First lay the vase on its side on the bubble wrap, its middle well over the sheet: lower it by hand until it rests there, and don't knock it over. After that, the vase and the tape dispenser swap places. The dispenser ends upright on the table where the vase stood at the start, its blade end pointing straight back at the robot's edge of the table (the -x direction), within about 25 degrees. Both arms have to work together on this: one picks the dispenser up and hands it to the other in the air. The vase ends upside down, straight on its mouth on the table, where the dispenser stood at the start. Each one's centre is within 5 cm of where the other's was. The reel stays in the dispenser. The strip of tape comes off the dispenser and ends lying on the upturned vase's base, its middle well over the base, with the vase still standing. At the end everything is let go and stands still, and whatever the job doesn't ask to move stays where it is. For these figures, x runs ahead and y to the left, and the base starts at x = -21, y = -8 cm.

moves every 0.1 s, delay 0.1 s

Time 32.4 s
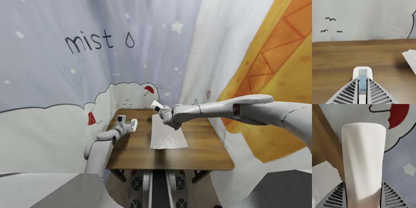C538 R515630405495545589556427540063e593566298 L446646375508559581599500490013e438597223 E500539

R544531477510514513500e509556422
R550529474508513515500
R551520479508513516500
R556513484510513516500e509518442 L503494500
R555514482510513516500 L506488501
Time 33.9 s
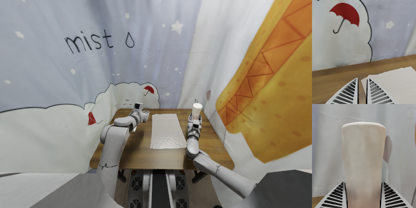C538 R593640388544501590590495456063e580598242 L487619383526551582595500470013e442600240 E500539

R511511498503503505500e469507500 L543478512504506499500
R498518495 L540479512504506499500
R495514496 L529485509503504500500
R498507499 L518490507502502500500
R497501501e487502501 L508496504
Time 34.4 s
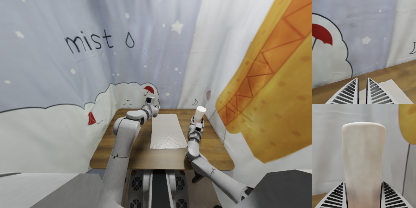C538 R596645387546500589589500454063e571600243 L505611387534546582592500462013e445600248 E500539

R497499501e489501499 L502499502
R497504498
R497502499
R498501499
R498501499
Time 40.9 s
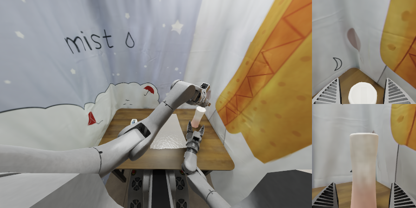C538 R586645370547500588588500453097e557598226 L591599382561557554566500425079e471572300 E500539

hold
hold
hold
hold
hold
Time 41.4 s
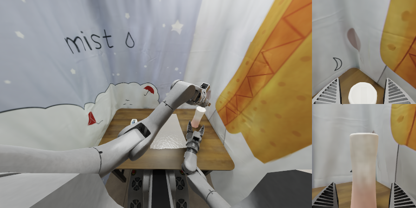C538 R586645370547500588588500453097e557598226 L591599382561557554566500425079e471572300 E500539

done
